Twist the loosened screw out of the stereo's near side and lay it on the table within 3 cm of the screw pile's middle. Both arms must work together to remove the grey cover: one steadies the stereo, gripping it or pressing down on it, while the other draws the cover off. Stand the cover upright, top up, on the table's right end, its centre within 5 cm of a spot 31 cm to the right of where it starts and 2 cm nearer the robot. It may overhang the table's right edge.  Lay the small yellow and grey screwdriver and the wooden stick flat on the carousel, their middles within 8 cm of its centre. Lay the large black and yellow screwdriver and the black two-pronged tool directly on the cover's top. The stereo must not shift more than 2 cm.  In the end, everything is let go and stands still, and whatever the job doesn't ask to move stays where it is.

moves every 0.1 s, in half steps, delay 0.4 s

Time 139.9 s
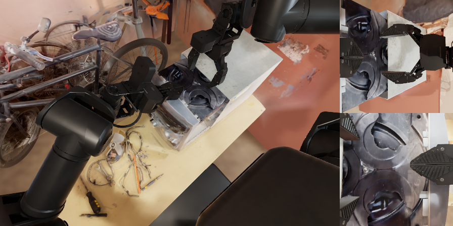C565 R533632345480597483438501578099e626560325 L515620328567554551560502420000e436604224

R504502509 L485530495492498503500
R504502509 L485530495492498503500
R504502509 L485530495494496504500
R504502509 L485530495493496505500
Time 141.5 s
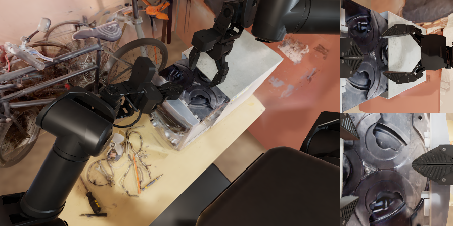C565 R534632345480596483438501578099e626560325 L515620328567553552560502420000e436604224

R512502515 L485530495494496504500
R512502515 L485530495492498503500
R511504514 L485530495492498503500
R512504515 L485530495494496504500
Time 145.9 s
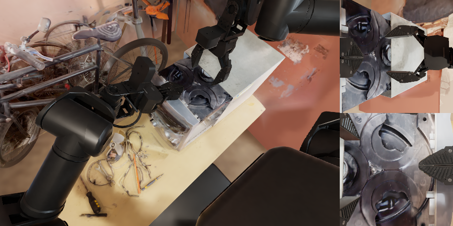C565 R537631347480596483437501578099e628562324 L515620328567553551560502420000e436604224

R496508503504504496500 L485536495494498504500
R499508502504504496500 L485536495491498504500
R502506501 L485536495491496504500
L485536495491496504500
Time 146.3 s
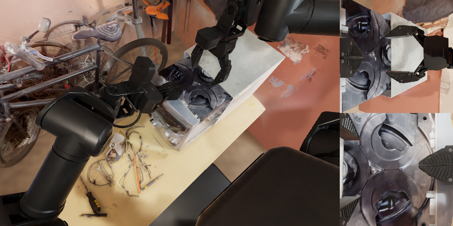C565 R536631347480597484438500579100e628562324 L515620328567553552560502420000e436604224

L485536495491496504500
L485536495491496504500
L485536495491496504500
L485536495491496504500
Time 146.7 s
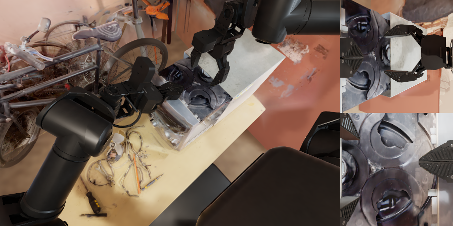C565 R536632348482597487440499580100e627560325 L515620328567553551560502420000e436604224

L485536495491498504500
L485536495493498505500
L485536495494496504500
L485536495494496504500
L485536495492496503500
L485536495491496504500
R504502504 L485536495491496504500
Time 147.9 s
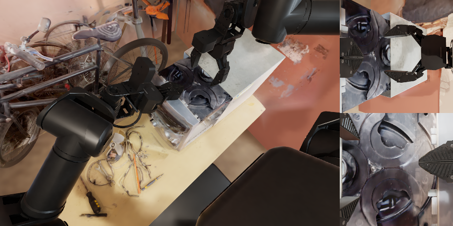C565 R536632348482598487439499579100e627560325 L515620328567553552560502420000e436604224

R516502517 L485536495494496504500
R516502517 L485536495494496504500
R517502520 L485534495491498504500
R519504521 L485534495491498504500
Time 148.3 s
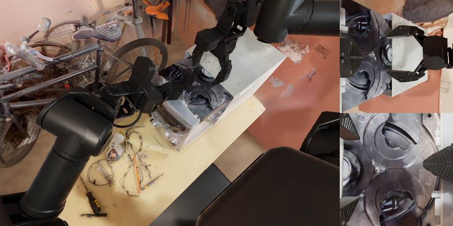C565 R538632349482597487438500579100e628562324 L515620328567553551560502420000e436604224

R500500500500500500500 L485534495491496504500
R500500500500500500500 L485534495494496504500
R498502499 L485534495494496504500
R496502496 L485534495492496503500
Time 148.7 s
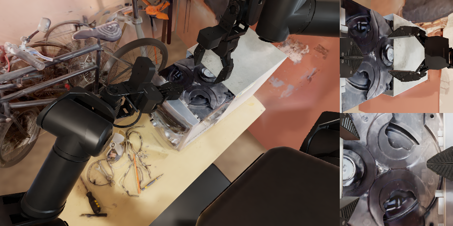C565 R539631350482597486438500579100e629562324 L515620328567553551560502420000e436604224

R496500494 L485534495491496504500
R496500494 L485534495491498504500
R497500496 L485534495491498504500
R497500496 L485534495494496504500
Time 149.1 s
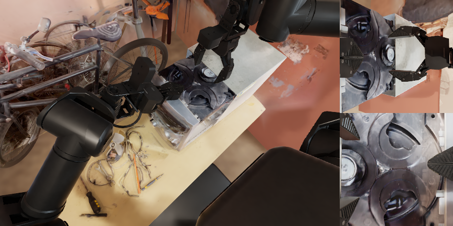C565 R539631350482597487438500579100e629563324 L515620328567553552560502420000e436604224

R497500496 L485534495494496504500
R497498496 L485534495492496503500
L485534495491498504500
L485534495491498504500
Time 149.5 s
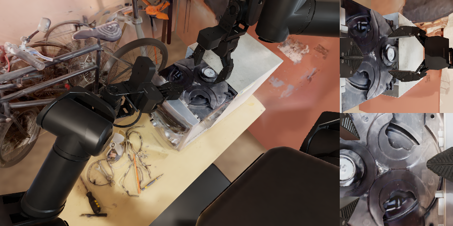C565 R539631349482597486438500579100e629562324 L515620328567553551560502420000e436604224

L485534495491496504500
L485534495494496504500
L485534495494496504500
L485534495492496503500
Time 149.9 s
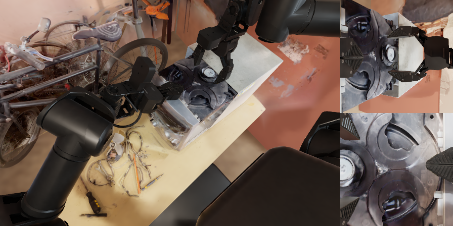C565 R539631349482597486438500579100e629562324 L515620328567553551560502420000e436604224

L485534495491498504500
L485534495491498504500
L485534495491496504500
L485534495494496504500
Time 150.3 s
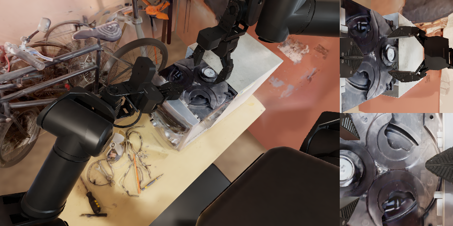C565 R539631349482597486438500579100e629562324 L515620328567553552560502420000e436604224

L485534495494496504500
L485534495492496503500
L485534495491496504500
L485534495491498504500
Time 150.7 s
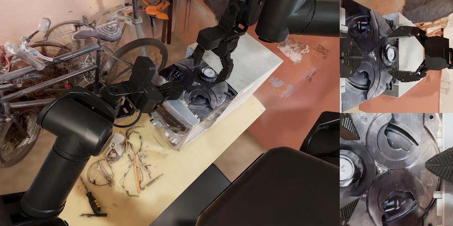C565 R539631349482597486438500578100e629562324 L515620328567553551560502420000e436604224

R504502504496500503500 L485534495491498504500
R508502506496502504500 L483534494494496504500
R512502511495504506500 L483534494494496504500
R514502512492502507500 L485534495492496503500
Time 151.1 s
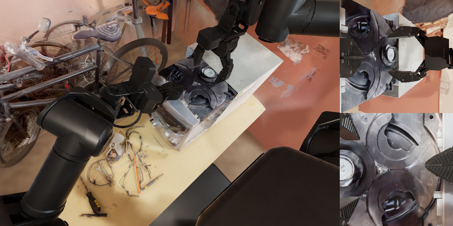C565 R539631349482597486438500578100e629562324 L515620328567553551560502420000e436604224

R521502520491504509500 L485534495491498504500
R523502521490504511500 L485534495491498504500
R525504522490504511500 L483534494491496504500
R525504522490504511500 L483534494494496504500
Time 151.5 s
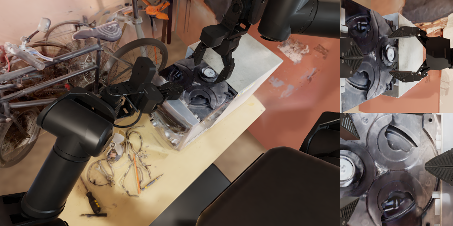C565 R539631349478596483437500578100e631564323 L515620328567553552560502420000e436604224

R527504523491506509500 L485534495494496504500
R526506524491506509500 L485534495492496503500
R526506524491506509500 L483534494491496504500
R528506523492506507500 L483534494491498504500
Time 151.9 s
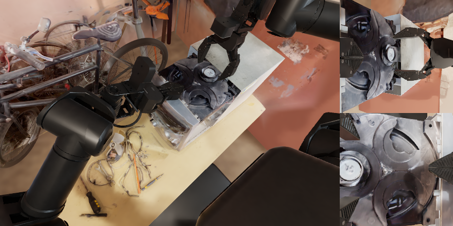C565 R542630351470592476437500577100e635569320 L515620328567553551560502420000e436604224

R522508518496506503500 L485534495491498504500
R516512513 L485534495491496504500
R512512511 L485534495492496503500
R511512510 L485534495494496504500
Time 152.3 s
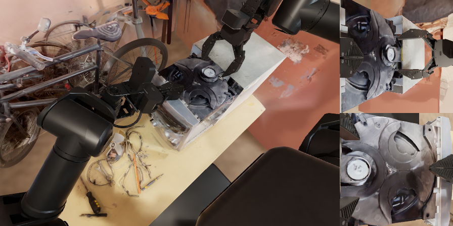C565 R545628354463588471437499577100e638572318 L515620328567553552560502420000e436604224

R511512510 L485534495493496505500
R511512510 L485534495491498504500
R511512510 L485534495491498504500
R511512510 L485534495494496504500
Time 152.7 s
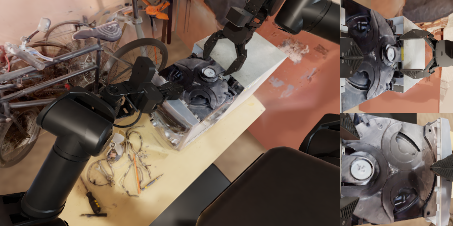C565 R546628355462587470437499578100e638573317 L515620328567553551560502420000e436604224

R511512510 L485534495494496504500
R511512510 L485534495492496503500
R511512510 L485534495491498504500
R511512510 L485534495491498504500
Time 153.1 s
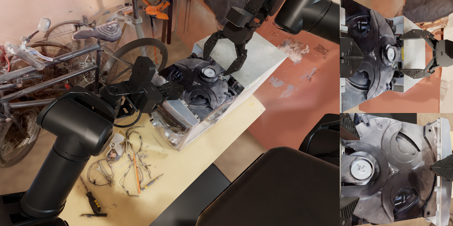C565 R546628355462587470437499578100e638573317 L515620328567553551560502420000e436604224

R511512510 L483534494493496505500
R511512510 L483534494494496504500
R511512510 L485534495492496503500
R511512510 L485534495492496503500
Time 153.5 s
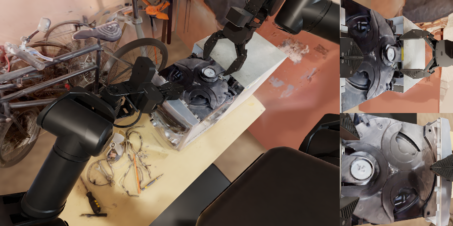C565 R546628355462587470437499578100e638573317 L515620328567553551560502420000e436604224

R511512510 L483534494491496504500
R511512510 L485534495491498504500
R518510514497504501500 L485534495491498504500
R526510520495504502500 L483534494492496503500
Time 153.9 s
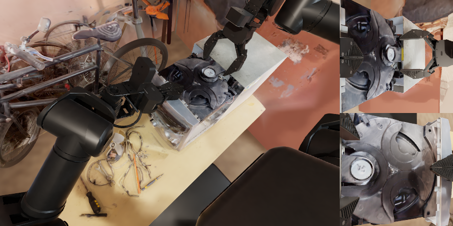C565 R546628355462587470437499578100e639573317 L515620328567553552560502420000e436604224

R528512523494504504500 L483534494494496504500
R500500500500500500500 L485534495493496505500
R500500500500500500500 L485534495491496504500
L483534494491498504500
R506502505 L485534495492498503500
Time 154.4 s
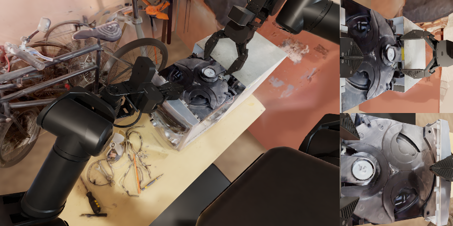C565 R547628355460586468436499577100e639573317 L515620328567553551560502420000e436604224

R504504502 L485534495492496503500
R502504501 L483534494492496503500
R504504502 L483534494493496505500
R502504501 L485534495493496505500
